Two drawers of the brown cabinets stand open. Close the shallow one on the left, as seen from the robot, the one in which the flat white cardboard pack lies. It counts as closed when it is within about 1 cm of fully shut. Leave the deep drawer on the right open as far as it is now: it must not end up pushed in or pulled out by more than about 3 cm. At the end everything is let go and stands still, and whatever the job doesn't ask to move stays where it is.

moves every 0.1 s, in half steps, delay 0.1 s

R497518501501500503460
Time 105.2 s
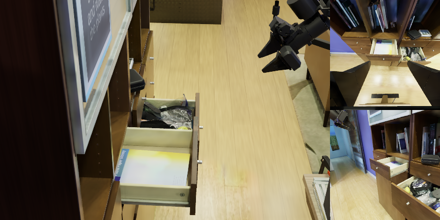C533 R574665558425566501502500600087

R493536503500500504460
R489564502501500510460
R484580502500500514460
R479606503501502517473
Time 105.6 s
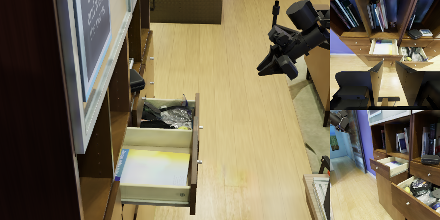C533 R573674558422562501502500600021

R476616504501502517486
R473624504501500517500
R471620505500500519500
R466620504501500520500
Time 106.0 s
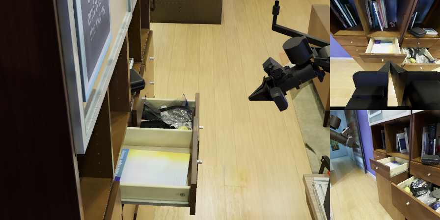C533 R568698559415552502503500600000

R463618505501502520500
R453614506500502519500
R446610506500500519500
R434602507501500520500
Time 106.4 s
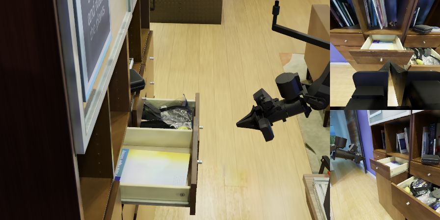C533 R560722560409541503503500600000

R425594506501500520500
R419574505500500519500
R420556506499502516500
R427534506501502510500
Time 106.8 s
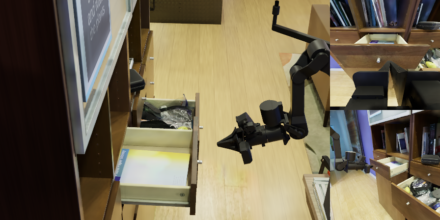C533 R546740561404529503504500600000

R437522505
R452510505
R463504502
R476502501
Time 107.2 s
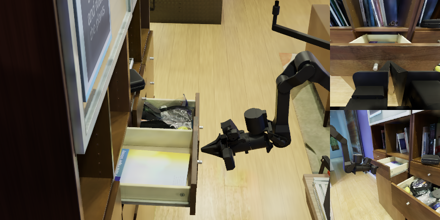C533 R534744561404526504504500600000

R483500501
R492500502
hold
hold
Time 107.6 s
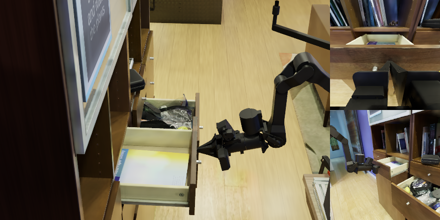C533 R532744561404526504504500600000

hold
R487500501
R476500504
R456496502
R446498503
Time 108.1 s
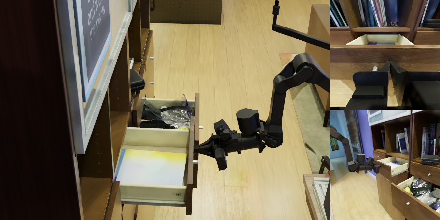C533 R528744562404526504504500600000

R428496504
R420498503
R410496504
R406496506
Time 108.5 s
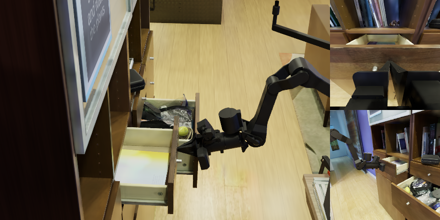C533 R516744562404526504504500600000

R403498507
R402498504
R412498503
R423500505
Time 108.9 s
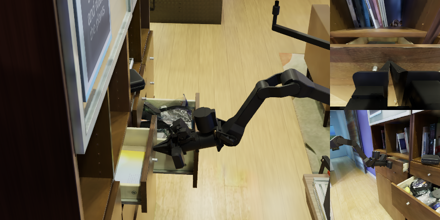C533 R494745563404526504504500600000

R437500505
R446500503
R463502502
R471496500
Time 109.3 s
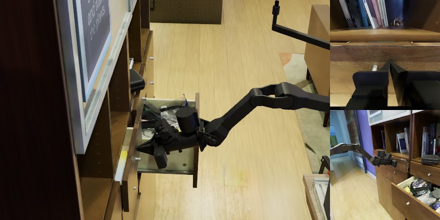C533 R482746564404527504504500600000

R487498501
R496498500
hold
hold
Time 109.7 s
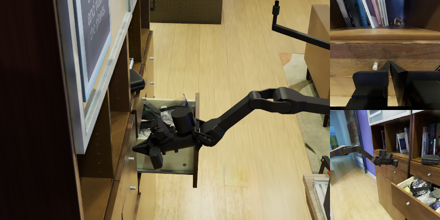C533 R480746564404527504504500600000

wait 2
R514498500500500500540
R527496498500500500540
R552494498500500500540
R572488496500500500540
R591474495500500500538
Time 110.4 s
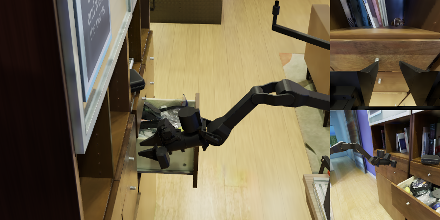C533 R485745564404528504504500600048

R602462497500500500526
R593460496500500500505
R579460496
R556472498
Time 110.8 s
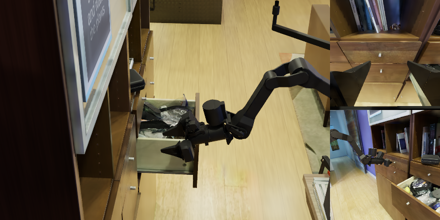C533 R505737563404527504504500600086

R539480499
R519490500
R507498500
hold
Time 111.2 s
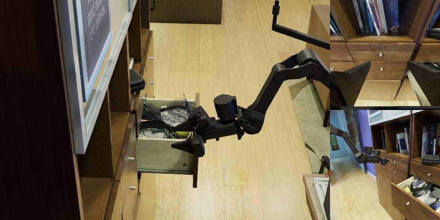C533 R512733562404527504504500600086

hold
hold
hold
hold
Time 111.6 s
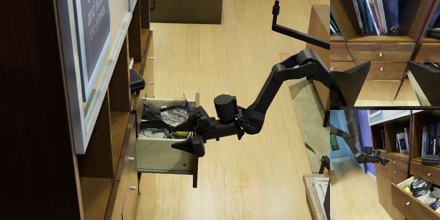C533 R512733562404527504504500600086

hold
hold
hold
hold
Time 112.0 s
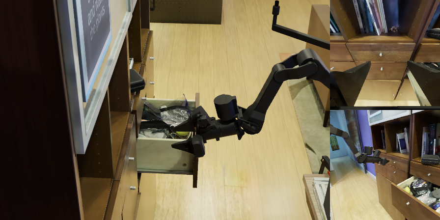C533 R512733562404527504504500600086

hold
hold
hold
hold
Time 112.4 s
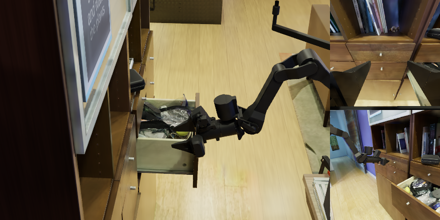C533 R512733562404527504504500600086

done
